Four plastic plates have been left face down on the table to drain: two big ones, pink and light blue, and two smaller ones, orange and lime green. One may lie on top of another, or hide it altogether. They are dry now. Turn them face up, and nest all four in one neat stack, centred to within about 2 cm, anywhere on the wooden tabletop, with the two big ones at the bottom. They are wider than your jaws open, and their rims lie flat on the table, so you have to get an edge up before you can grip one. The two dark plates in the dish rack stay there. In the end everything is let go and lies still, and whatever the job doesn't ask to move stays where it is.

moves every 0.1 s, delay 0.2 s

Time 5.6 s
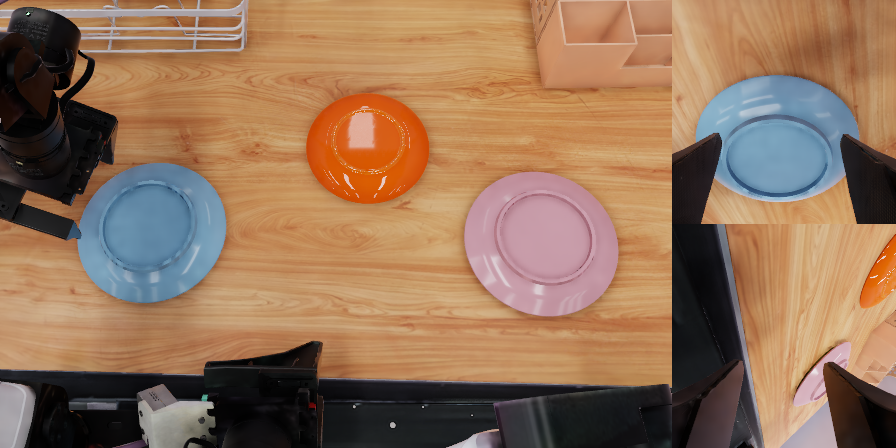C570 R491661270501575566500434575061 L425658315467594509524500597084

hold
R499502500 L499510498
R499503499501500502500 L499520496
R499503499 L499528495
R499503499 L499534491
R500502500 L499530493
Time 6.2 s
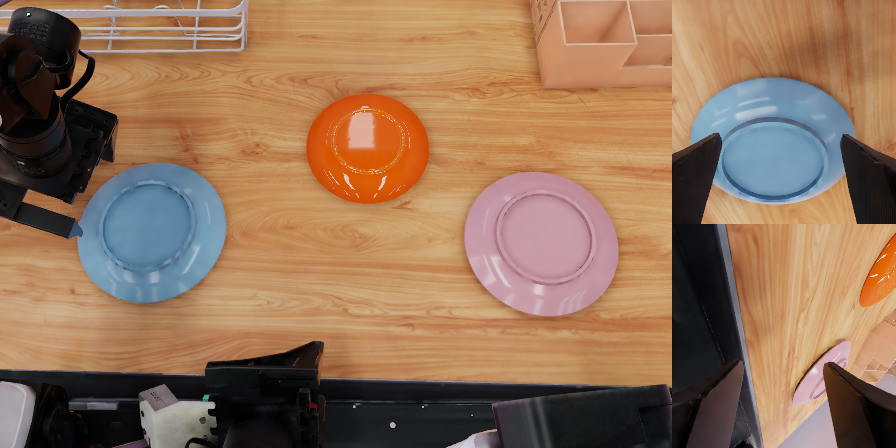C570 R491661270501575566499434575060 L425659316467594510524499597084

R500502501 L499524496
R501502501 L501516497
R501502501 L503511496
R501502501 L506507494
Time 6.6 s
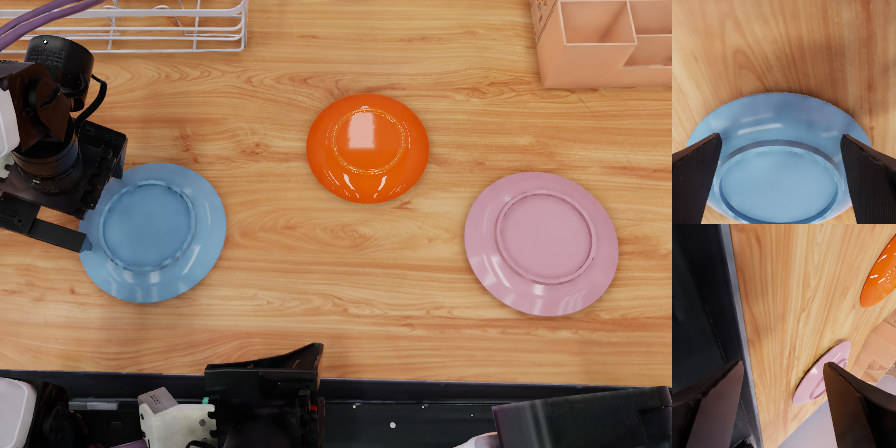C570 R491661269501575566499434575060 L425667315467594509524500597084

L508505491
L511504489
L514503487
L523503487498502501500
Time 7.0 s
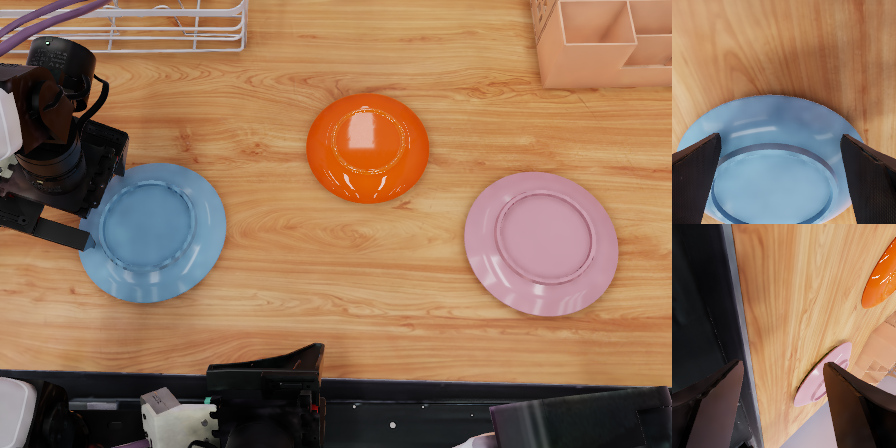C570 R491662269500575566499434575060 L425667315467594510523498597084

L531503488498503501500
L541503489499506501500
L546504490499506500500
L536504492499504500500
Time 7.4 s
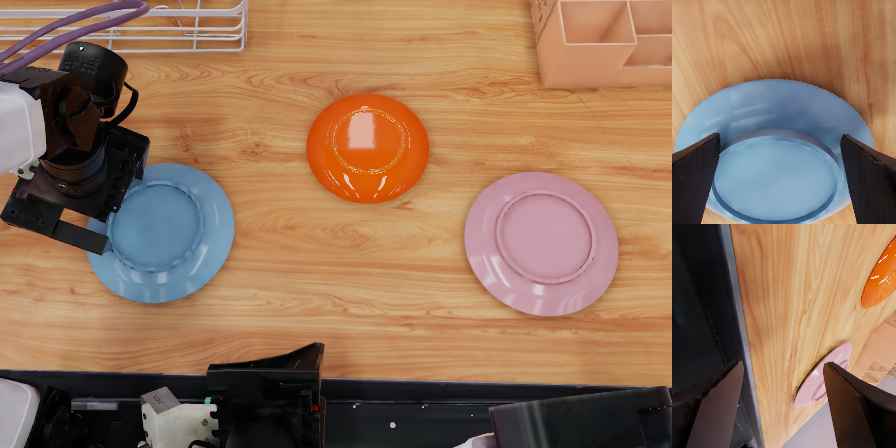C570 R491662269500574567499433574060 L432667314467594511528498596084

L537504493499506499500
L539503492499508499500
L536503493499508499500
L541503492498511499500
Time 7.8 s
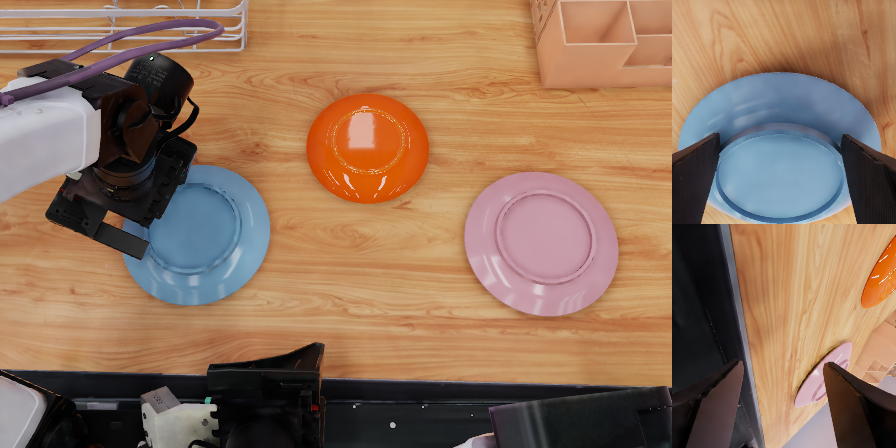C570 R491662269500574567500433574060 L444667314467593514536498593084

L541504491498513499500
L536504491498512499500
L538504489498517499500
L539504488498519498500
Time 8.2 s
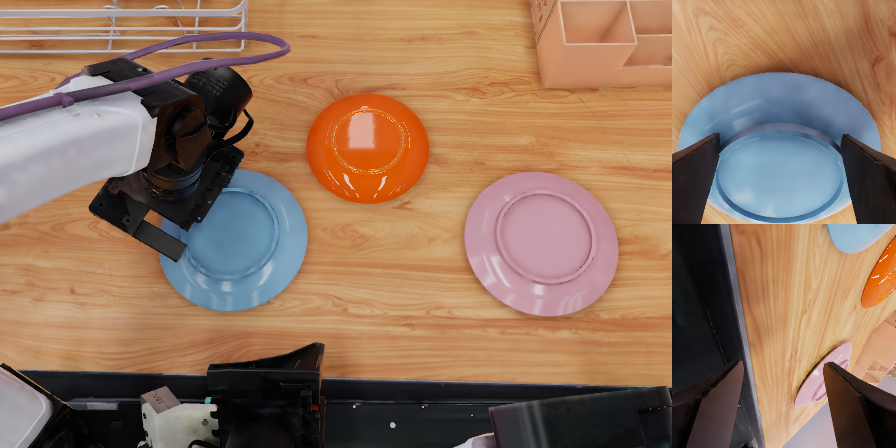C570 R491662269500574567500433574060 L456667314470594518548499588085

L543504487498524498500
L545504485497527499500
L531504488497520499500
L527504487497519500500
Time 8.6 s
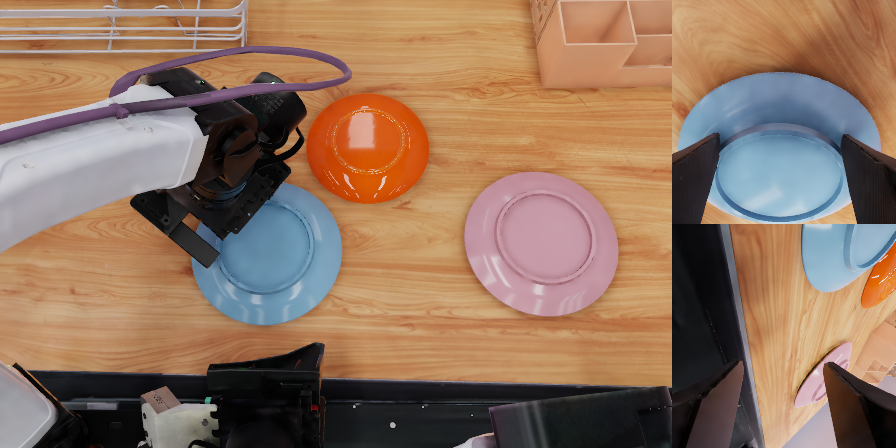C570 R491662269500574567500433574060 L467667312474594523563499578085

L523504487498518500500
L524504485498519500500
L518504486498516500500
L514504487497514500500
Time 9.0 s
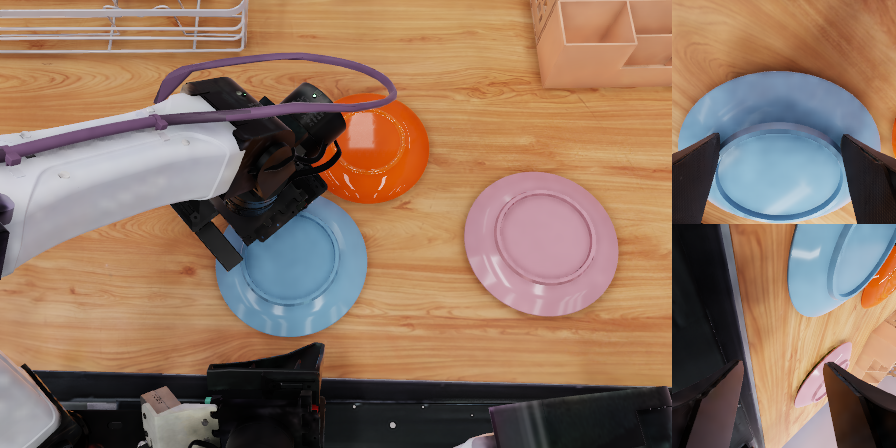C570 R491662269500574567500433574060 L475667311478594526573499568085

L512504488497512500500
L513504488497512500500
L514504487498511500500
L513504487498511500500
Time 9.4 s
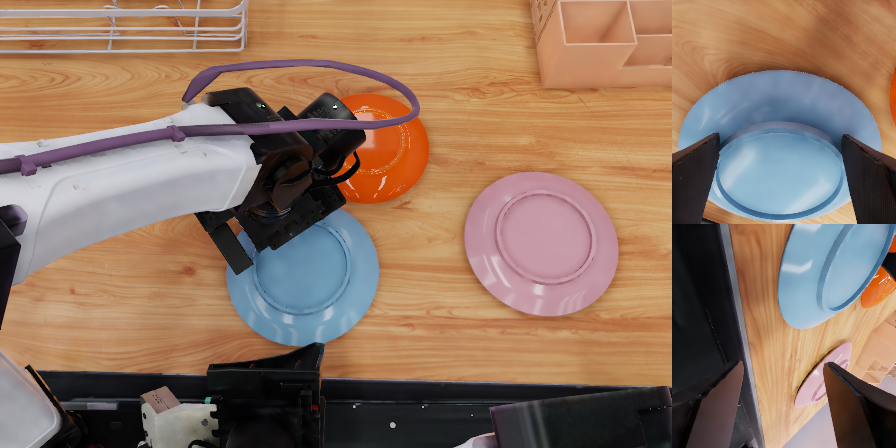C570 R491662269500574567500433574060 L480667309482594528582499558085

L512504488498510500500
L512504488498510500500
L510504490498508500500
L507504491498507500500
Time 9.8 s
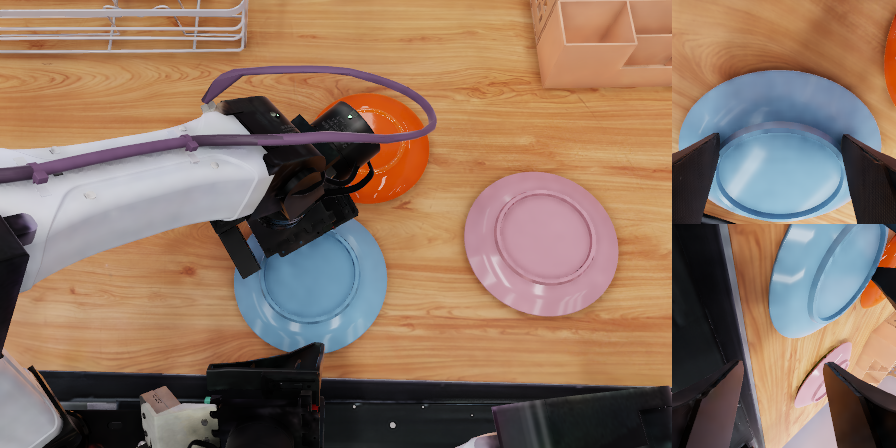C570 R491662269500574567500433574060 L482667307484594529585499552085

L505504492498505500500
L504504493498504500500
L504504493498504500500
L504504493498504500500
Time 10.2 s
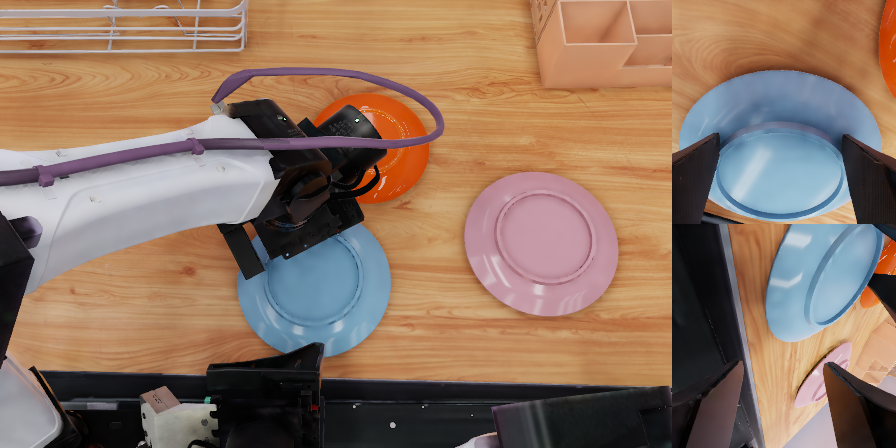C570 R491662269500574567500433574060 L484667306485595529587499548085

L503504493498503500500
L502504494
L500504495
L499504497
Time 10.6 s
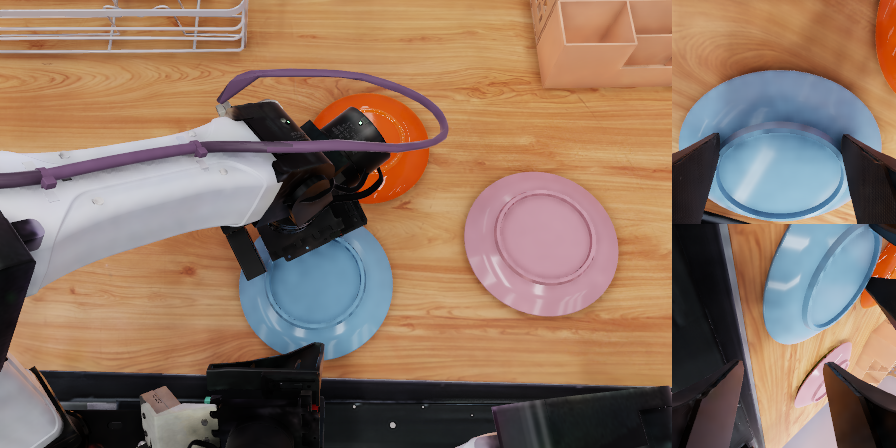C570 R491662269500574567500433574060 L485667306486595529589499546085

L499504497
L499504497
L499504497
L499504497
L499504497
L499504497
L499504497
L499504497
L499504497
R499508502503500499500 L500504498498504501500
R498515504506500499500 L502504498498508500500
R498522506508500499500 L503504499497511500500
R498529507510500498500 L504504499496513500500
R500532509508500497500 L504504499496514500500
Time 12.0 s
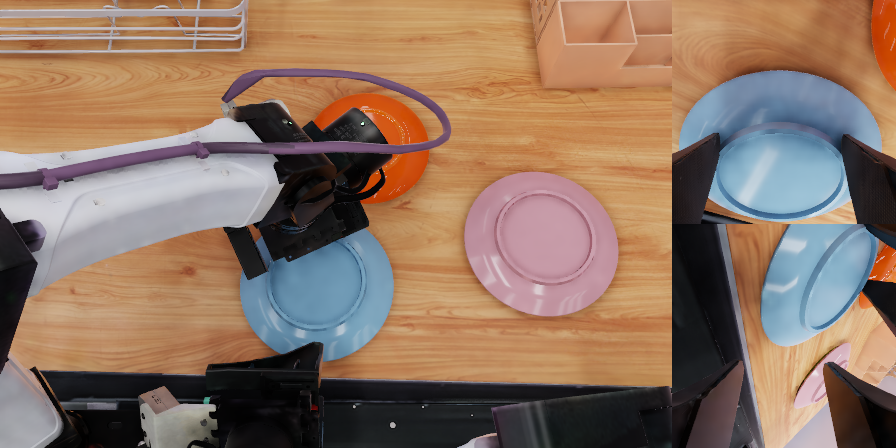C570 R491662270499574567500433574060 L485667306487595530590499544085

R500531510507500497500 L504504499496515500500
R501523510505501498500 L503504499495515500500
R499516511504501499500 L502503499495515500500
R500512510503501498500 L501503494495512500500
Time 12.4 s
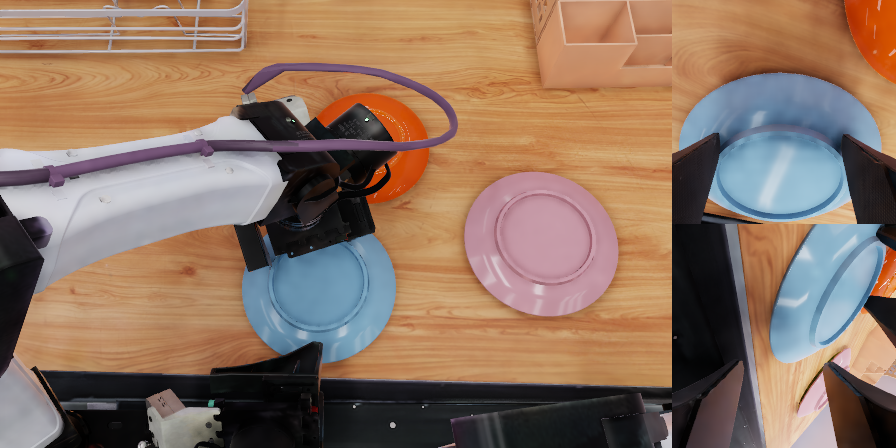C570 R490668271499569572500428569060 L488667307491595530595499531085

R502510508502500497500 L499503489496510501500
R504510507502500496500 L498503485497508501500
R504510507502500496500 L497503481497508501500
R504509507502500496500 L497503478497508501500
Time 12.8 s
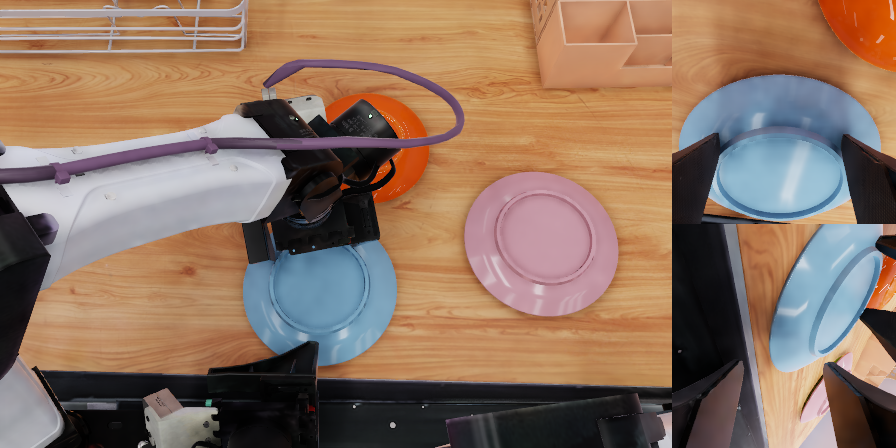C570 R489668271497569573501427569060 L489667306495596529598499520085

R503509507502500496500 L495503476497507501500
R503509507502500496500 L493503478497505502500
R503509506502501496500 L492504480497502502500
R503508504501500497500 L491504482496500502500
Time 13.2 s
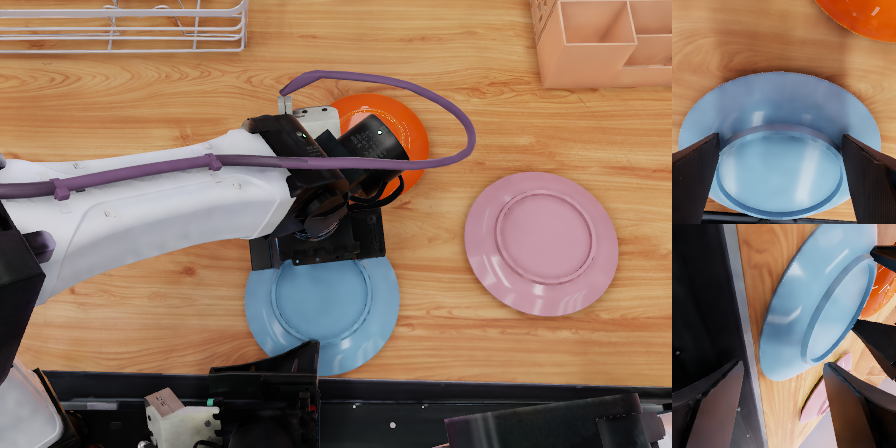C570 R489669272497568573501427568060 L491667303498595530599499511085

R502505502 L490504483496499501500
R501504498 L489504484496498501500
R500503497 L489504484496498501500
R500503497 L489500500496498502500
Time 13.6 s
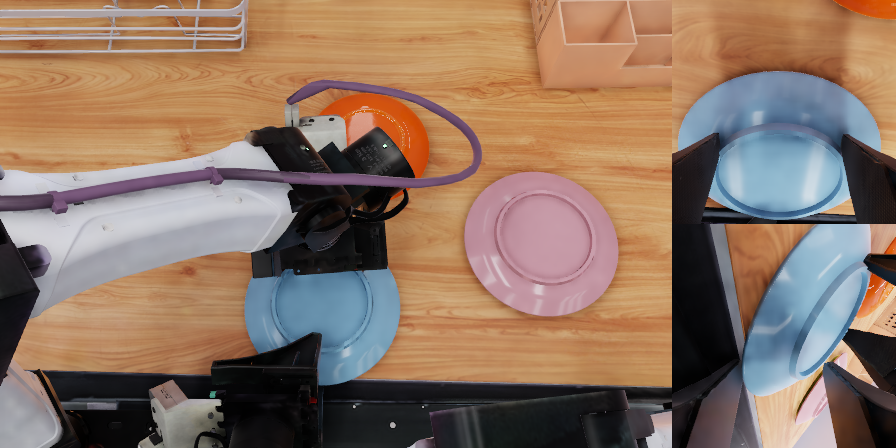C570 R490670274499566575499425566060 L492667301499595530600499508085

R500503497 L488497516496497502500
R500503497 L488499529496497502500
R501503497 L489501540498498501500
R501503498 L490504533
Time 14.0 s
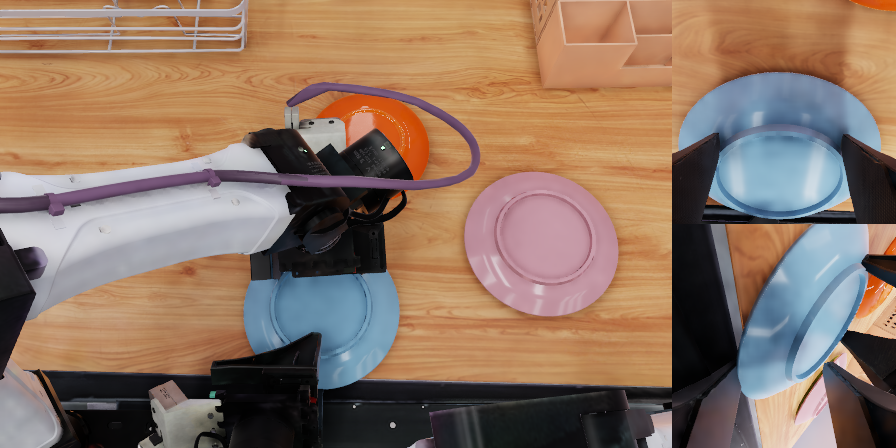C570 R490670274499566575499425566060 L492668301499596528600499508085

R501503498 L492506522
R501503498 L494505511
R501502498 L493506506
R501492502503501500500 L492505501
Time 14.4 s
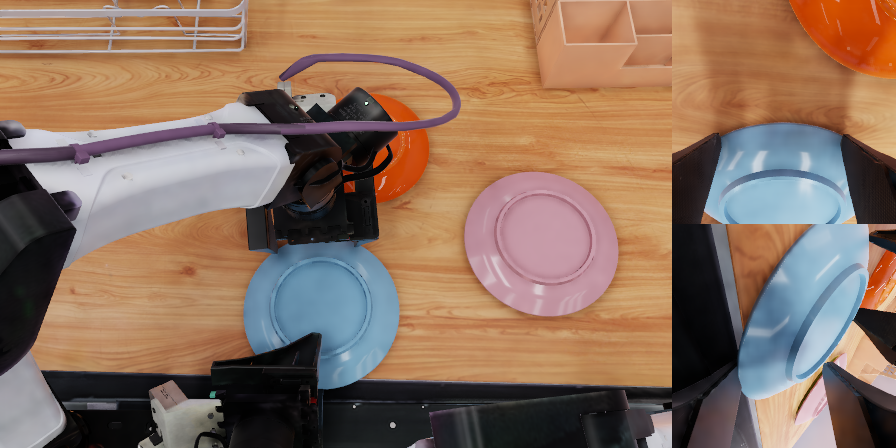C570 R490670274499566575499425566060 L490670309499597525599498510085

R501482506508501499500 L492505499501498502500
R501471507512501499484 L492505500501498502500
R500460507517501500484 L492505500501498502500
R497449511520500501471 L491504498499498503500
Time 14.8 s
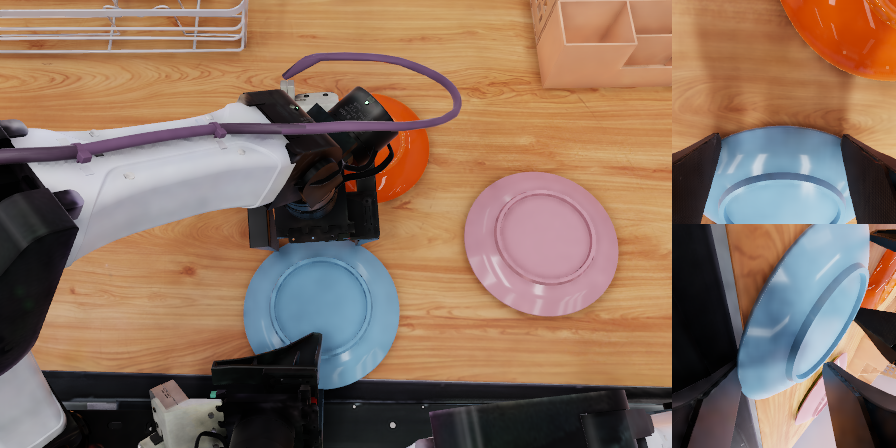C570 R490670274500566575499425566058 L490670309500597526600498508085

R496439517523499501482 L490503496496498503500
R496437523521499501471 L489502495492498504500
R496435528519498501482 L489501495489498504500
R495433535516498502476 L489501496485498504500
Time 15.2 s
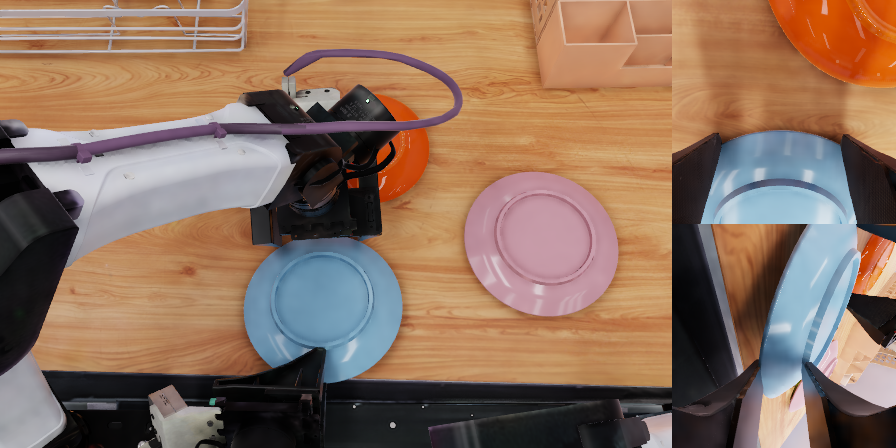C570 R491665273502562579498421562027 L491670311501596528600496508085

R495432539513498504483 L488500496482498504500
R494431544511499505485 L487491503485499503500
R494433545509499505487 L486484510488499503500
R494436535504499505489 L481471517494500503500
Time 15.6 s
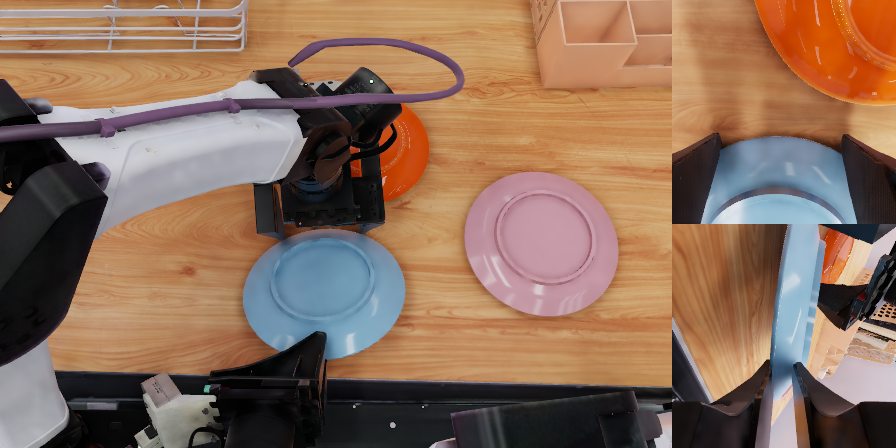C570 R492655278502555583495417555013 L492671314500598521600498509085

R494437524499499504492 L476461524499500502500
R493448513498499505493 L475459524502500502500
R495458505499498505495 L477463523504499502500
R499470501500498504500 L482465519506499501500
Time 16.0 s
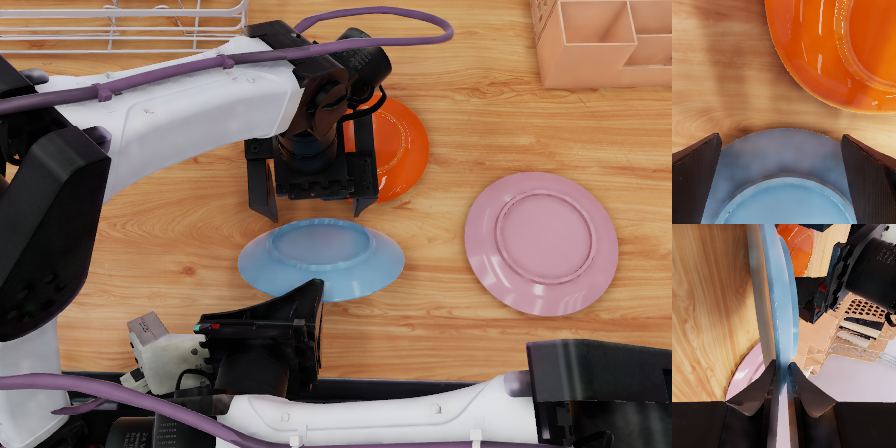C570 R491645288503554584496416554006 L490668317500599514600499509085

R500476499501498503500 L485467517507499500500
R500476500501499503500 L486468517507499500500
R500477500501499503500 L486467518508498500500
R500477500501499503498 L488465520509498499500
